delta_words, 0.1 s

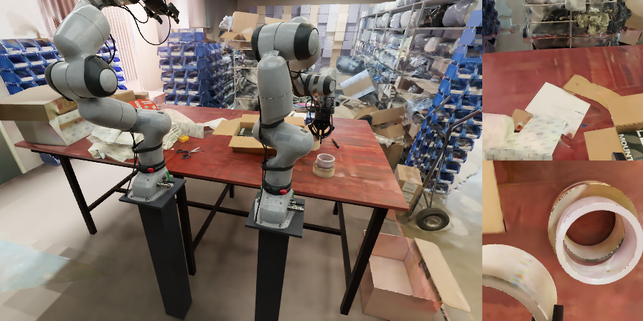R 404 510 1132, -1 98 -18, 97 -3 -25, 9. L -340 -23 1326, 26 61 75, 95 0 -33, 89. Camera 703, 0 48 88, 100 0 0

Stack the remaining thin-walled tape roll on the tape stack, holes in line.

R right 36 down 11 away 4 ccw 1 tipleft 2 close 9 L right 0 tipaway 0
